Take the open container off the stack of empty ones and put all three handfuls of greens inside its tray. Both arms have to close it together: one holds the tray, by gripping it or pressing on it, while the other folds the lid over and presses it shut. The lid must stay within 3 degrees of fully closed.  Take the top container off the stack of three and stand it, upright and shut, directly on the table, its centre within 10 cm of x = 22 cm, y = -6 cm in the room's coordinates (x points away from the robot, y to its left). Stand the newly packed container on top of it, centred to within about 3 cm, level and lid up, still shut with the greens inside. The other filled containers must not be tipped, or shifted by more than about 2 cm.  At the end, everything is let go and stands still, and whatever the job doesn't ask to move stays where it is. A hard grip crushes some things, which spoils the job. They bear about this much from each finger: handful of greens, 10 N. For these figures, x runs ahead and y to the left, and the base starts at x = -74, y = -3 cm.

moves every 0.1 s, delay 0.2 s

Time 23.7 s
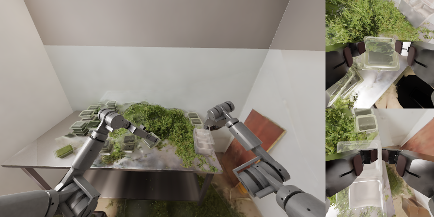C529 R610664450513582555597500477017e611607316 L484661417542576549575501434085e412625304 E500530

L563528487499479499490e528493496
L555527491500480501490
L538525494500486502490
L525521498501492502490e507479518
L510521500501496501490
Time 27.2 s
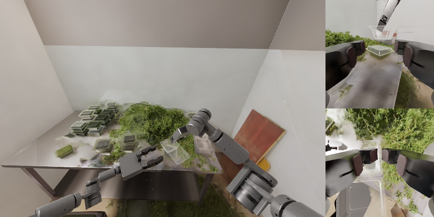C529 R525666412478586546591500543017e596612308 L491679391586503550550501413101e362640269 E500530

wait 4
L507497501500499501500
L514496502
L522494505500498501500
L527494507500497501500
L526495509
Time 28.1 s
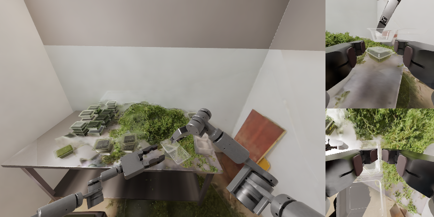C529 R525666412479586545590500543017e596611308 L495677393586504552552501414101e364641269 E500530

L522499511
L516495510
L510490506
L505492503500500500492
L501496501500500500492
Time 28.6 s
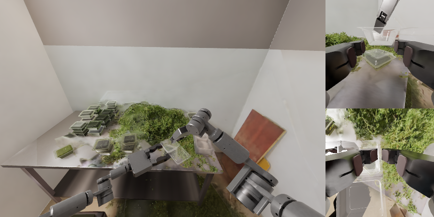C529 R529668416479586545590500543017e600613312 L510678401585505553553502415101e376644276 E500530

L500498501500500500484
L500498501500500500484
L501498500500500500484
L500499500500500500484
L500499500500500500484
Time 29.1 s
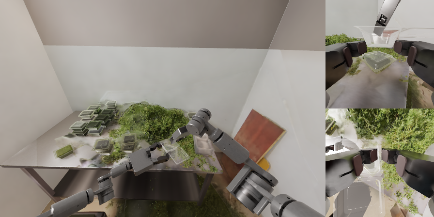C529 R528668415478587545590501543017e600613312 L511676401585505553553501415072e376644277 E500530

L500499500500500500492
L500500501500500500492
L500500501500500500492
hold
hold
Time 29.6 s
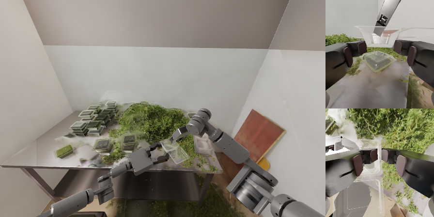C529 R528668415478587545590501543017e600613312 L511675402585505553553502415072e376644277 E500530

R500499500500500500520
R500499500500500500520
R500498500500500500518
R500497500500500500511e511493505
R500490500500500500506e513488507
R502483500
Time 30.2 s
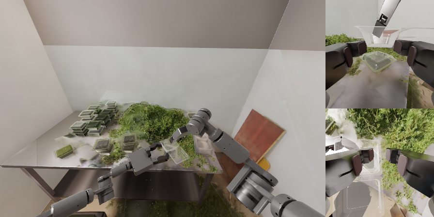C529 R528668415478587545590500543048e601612313 L511675402585505553553502415072e376644277 E500530

R507472496502499502508
R513465492504498503509
R529477485508494505515
R541490478512491508514
R556503471513491509519e597540435
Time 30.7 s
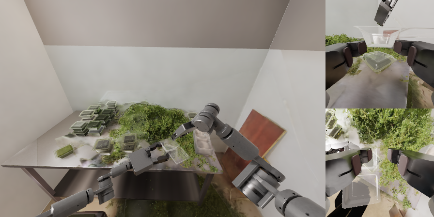C529 R528653409474583549588501547062e608609307 L507674398584505553553502415072e373642273 E500530

R560508467514490509515e610523416
R565515466512492508513
R565520466510495507508
R570526470508498506506
R546520483503500502500e549451453
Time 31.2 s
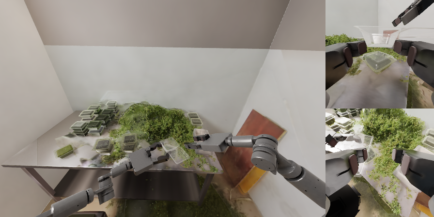C530 R554653394450561561578502562091e655619273 L507674398585505553553502415072e373642273 E500530

R520513494
hold
hold
hold
hold
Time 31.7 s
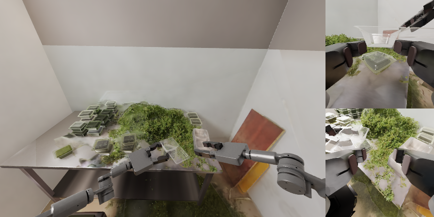C529 R572661392447557563577502563095e680605256 L511675402585505553553502415072e376643277 E500530

hold
R500505498502502501500
R500511496504505502500
R499526491507509505500
R499535488510512507500e464553434
R497549480511515508506e427567409
R499556479513517507505
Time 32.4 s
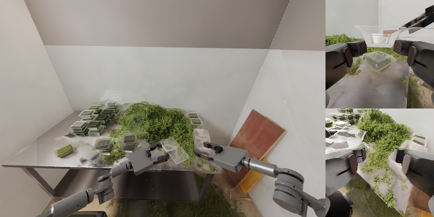C530 R573665392451547574583499555097e669620241 L511675402585505553553502415072e376643277 E500530

R499554480510517509500
R500547484508514508500
R501533491505508505500
R501525495500504502500
R501511499
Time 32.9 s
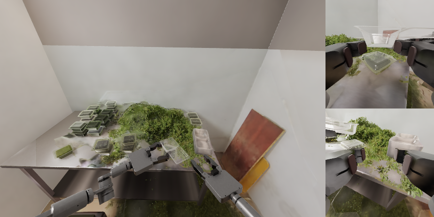C530 R572687384468524592594500533101e618645203 L511675402585505553553502415072e376643277 E500530

R500502501e491501500
Re494501500
R501502500
hold
hold
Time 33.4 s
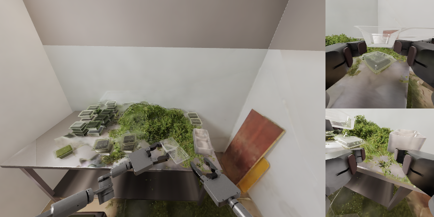C530 R572691383470523592595501531101e609645201 L511675402585505553553502415072e376643277 E500530

hold
hold
hold
R502503500503500501489
R503506500505500502489
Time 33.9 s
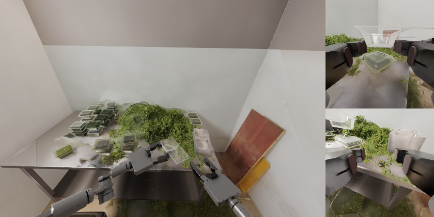C530 R572692383470523592595501531101e608645202 L511675402585505553553502415072e376643277 E500530

R506511501507500503483
R507514502510500504479
R506516502507501503500e470507519
R503514501503501502493e474505516
R501509501
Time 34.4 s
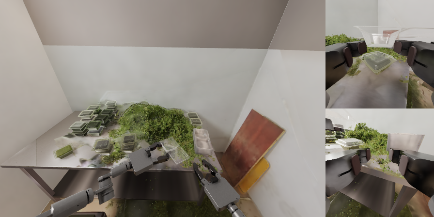C529 R574696384469510594595500531069e601647206 L511675402585505553553502415072e376643277 E500530

R500507501
R500506500
R500506500
R500504500e491501504
R499503499e491501504
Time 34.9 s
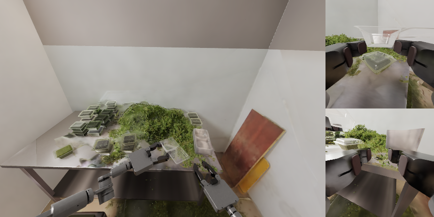C529 R574699384469507595595503531062e595649210 L511675402585505553553502415072e376643277 E500530

hold
R498502498
hold
hold
hold
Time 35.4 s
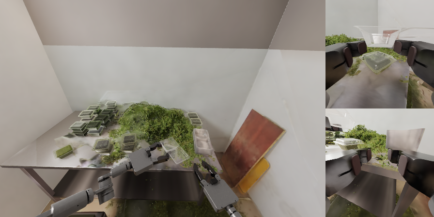C529 R574699384469507595595502531062e593649211 L511675402585505553553502415072e376643277 E500530

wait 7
R501500498
R502498497
R501499497500500499494
R501500498500500499494
R500500500500500500496
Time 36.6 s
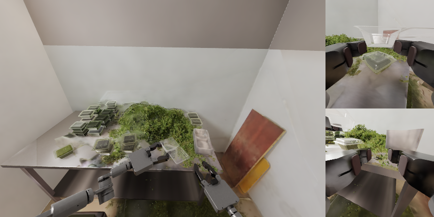C529 R575699384469507595595502530058e593649210 L511675402585505553553502415072e376643277 E500530

R500500501500500500493e491500504
R499500501500500500495e490500504
R500500501500500500492
R499500501500500500495
R499501501500500500494
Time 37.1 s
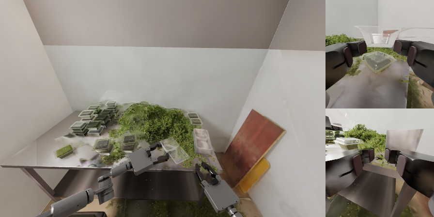C529 R575699383470507595595501530041e591649210 L511675402585505553553502415072e376643277 E500530

R499501501500500500507
R499500500
R499492500
R500485500
R500470499500496500500
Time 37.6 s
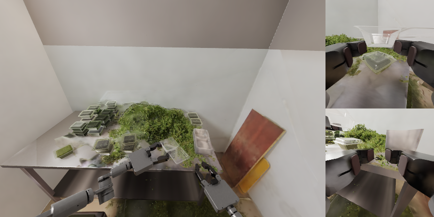C529 R575698384470507595595501530033e593649210 L511675402585505553553502415072e376643277 E500530

R499458499500492500500
R500447499501486499500
R501442498501480499500e597493511
R501447498501481497500
R502452500501483497500
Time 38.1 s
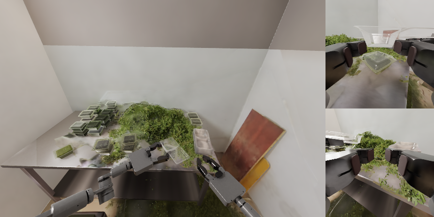C530 R571676380455507589589504545034e608646204 L507674398585505553553502415072e372642273 E500530

R502468500500488498500
R503479501500493498500
R501490500500497499500
R500498500
hold
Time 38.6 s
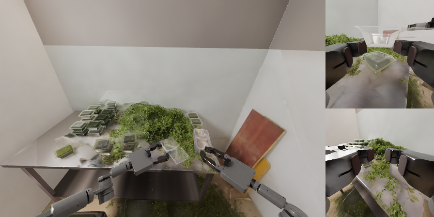C529 R575659384437508577577502563034e643642217 L511675402585505553553502415072e376643277 E500530

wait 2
R492500503500499500500
R484500505500497500500
R468499510499494499500
R456499515498493498500
R446498518498491497500
